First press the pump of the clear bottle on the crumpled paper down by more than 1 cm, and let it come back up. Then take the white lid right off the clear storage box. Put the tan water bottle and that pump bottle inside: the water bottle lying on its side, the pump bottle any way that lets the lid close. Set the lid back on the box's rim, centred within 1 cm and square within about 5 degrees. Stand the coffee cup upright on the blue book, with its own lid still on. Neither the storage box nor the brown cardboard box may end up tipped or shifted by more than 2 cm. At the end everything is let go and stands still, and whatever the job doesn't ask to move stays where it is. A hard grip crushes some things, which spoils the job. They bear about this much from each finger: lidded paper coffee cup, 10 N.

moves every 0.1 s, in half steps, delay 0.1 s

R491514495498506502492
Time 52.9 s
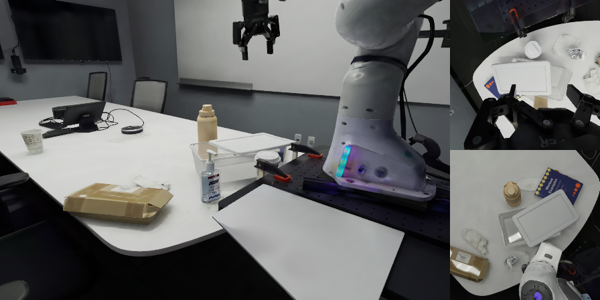C520 R524498448512598517414519452088e602408357

R481526491498514502492
R455564478495532505471
R430596466493548509477
R409626458490560511460
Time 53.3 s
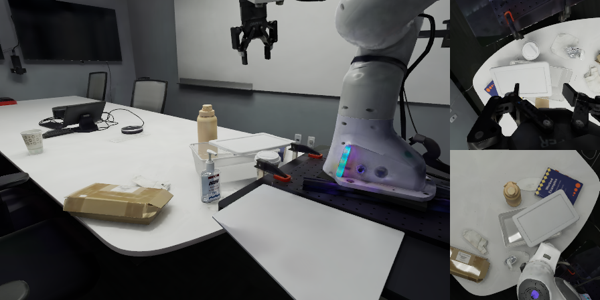C520 R521502446512598515410518459073e599406359

R401642456488568511463
R397648458488574513460
R395650458488576513460
R395650458488576515460
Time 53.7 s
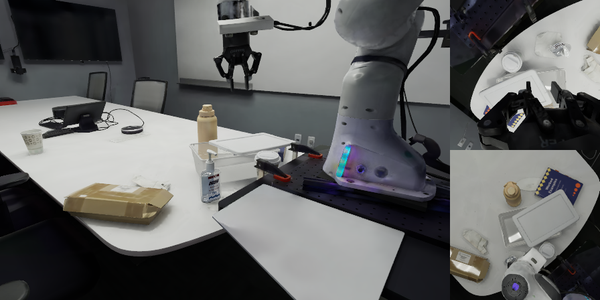C520 R508521439510599508401510490036e585400370

R393650457488576515469
R398634460490570515478
R404620465490564515487
R422590477492548511500
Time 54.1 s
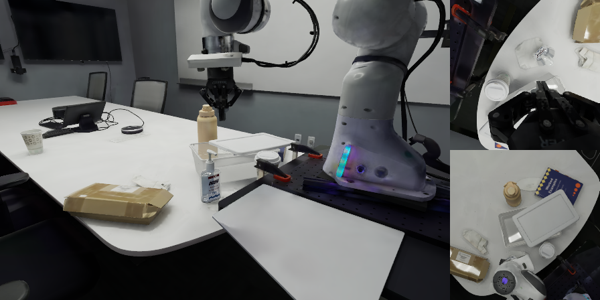C520 R493544431503600502404502529000e567398388

R439566486495534507500
R458538496497520504500
R471518502499512504500
R479506505500506502500
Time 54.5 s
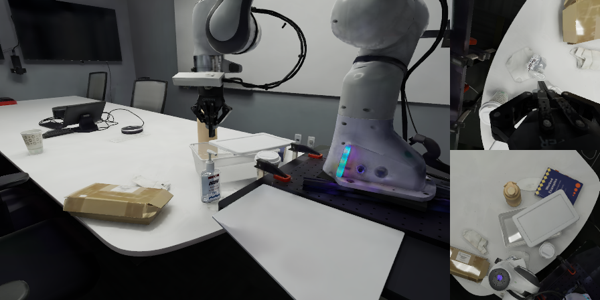C520 R488552429501600500409501541000e558400399

R485500506
R487498506
R489498507
R491500505
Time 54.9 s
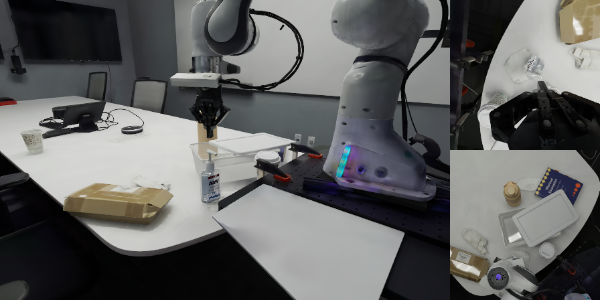C520 R486552429501600500409501542000e557401400

R496502503
hold
hold
hold
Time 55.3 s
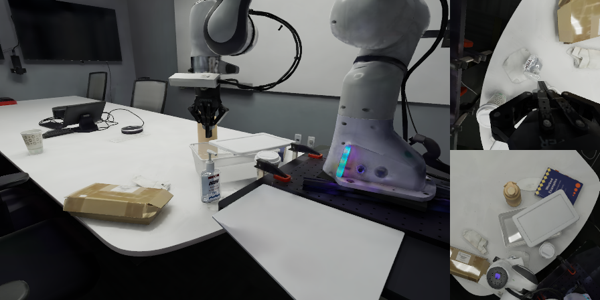C520 R486552429500600500409501543000e557401401

hold
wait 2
R502516500
R502532502
R502554502
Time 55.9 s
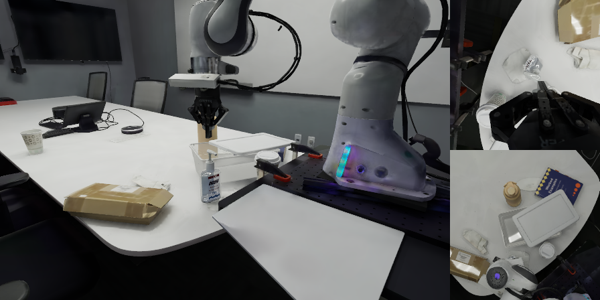C520 R486553429501600500409501542000e556401402

R503568504
R501568504
R500564500
R497554496
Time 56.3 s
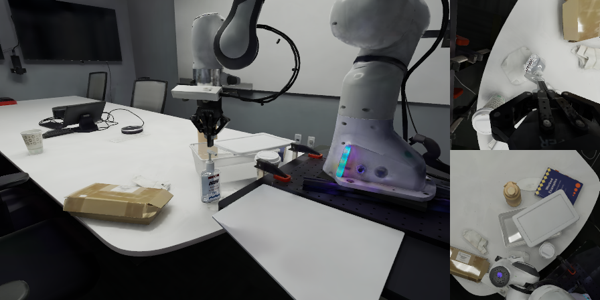C520 R487561430501600501409500542000e552404410

R497548494
R499544492
R506548487
R508542487
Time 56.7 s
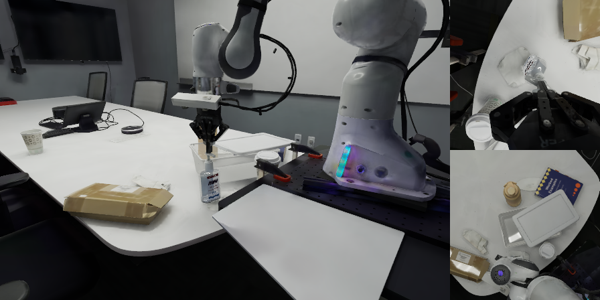C520 R486565431499600501409499542000e548407414

R508536487
R508530487
R508524487
R508524487
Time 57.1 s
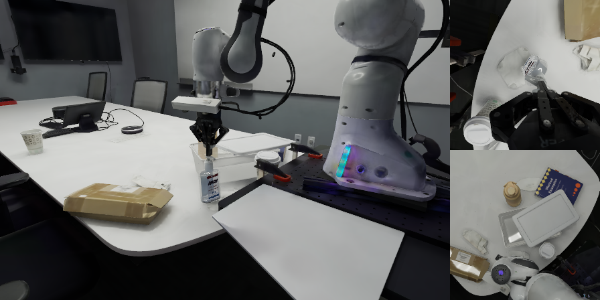C520 R486567431499600501409499542000e546408416

R508524487
R508524487
R508524487
R510524487
R510524487
R510524487
R510524487
R510524487
R508510489
R506496489
R505474491
R505452493
R531434512499504496514
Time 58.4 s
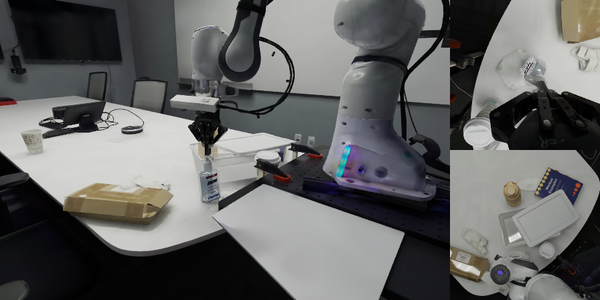C520 R484566430498600500410498543000e547407415

R556426532499508496507
R603446562501516496520
R638464587501522496512
R658478602503526496528
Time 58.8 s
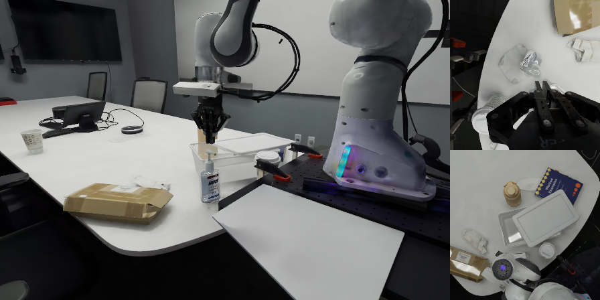C520 R489558436498600499413499550014e554403409

R663484609503528496519
R657486608502530498528
R651488607502530500519
R645488604502530502516
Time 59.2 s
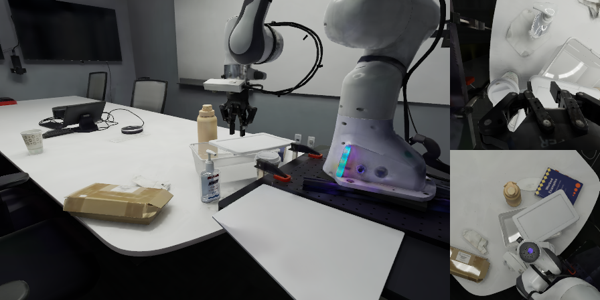C520 R514557457501600500424501565044e562401408

R642490602502530502510
R625490589502526502500
R608490581500522502500
R575490560500516502500
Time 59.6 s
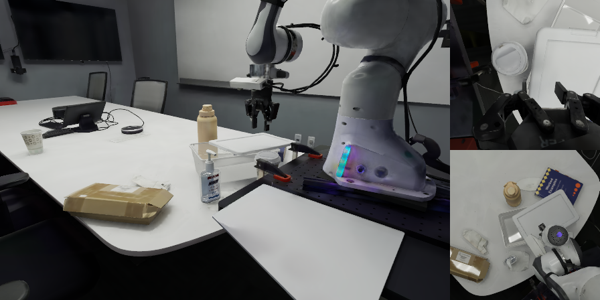C520 R532557470501600500434501575054e567401410

R551492543500510502500
R526496520
R511500506
R504500499
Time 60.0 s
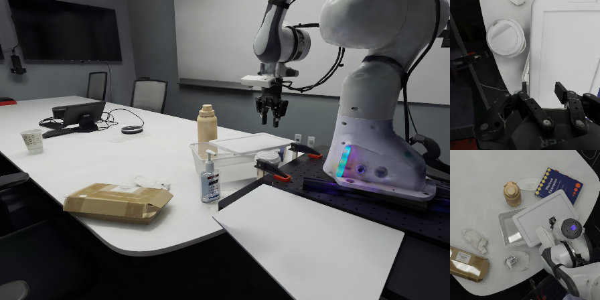C520 R540556477501600502439499580054e569401412

hold
hold
hold
hold
hold
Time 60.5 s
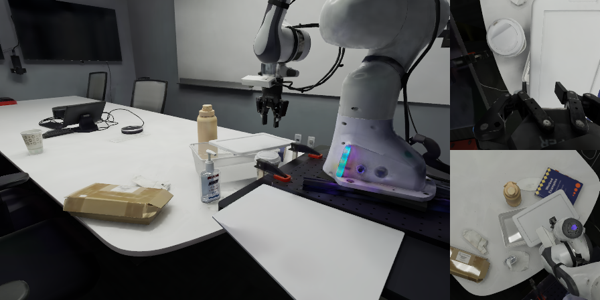C520 R541556477500600501439499579054e569401412

hold
hold
hold
hold
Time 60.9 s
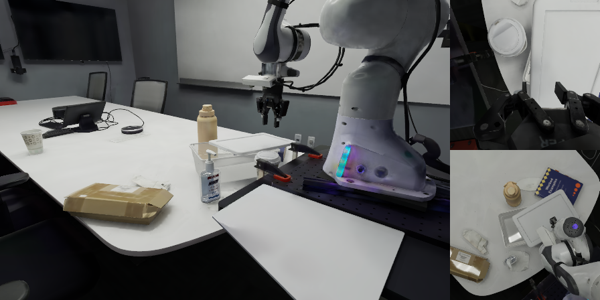C520 R541556477500600500439500579054e569401412

hold
hold
hold
R502514502498500502500
R502528502494500503500
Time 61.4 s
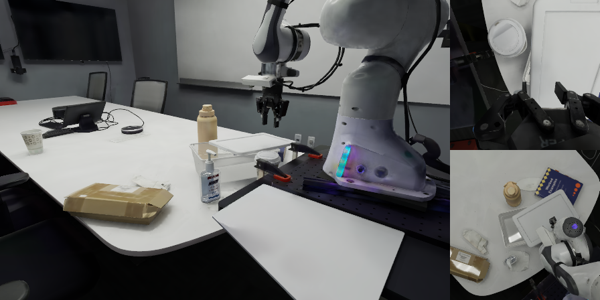C520 R541556477500600500439500579054e569401412

R501560506491500505500
R501586508489498507500
R500600512491498505500
R500604514495500505500
